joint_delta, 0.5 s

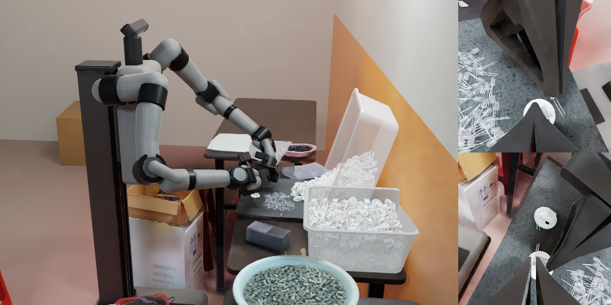R joints -7 38 -31 -106 -10 -8 -65, 387 9 51, -9 80 -59, 93 29 24, 4. L joints -34 34 -53 -71 14 -16 -70, 408 29 36, -31 -75 -59, -94 35 5, 0. Camera 471 -1757 830, -9 94 -34, 100 9 0

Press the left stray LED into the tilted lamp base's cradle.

R501497500509499498500496 L509500501507490484505500
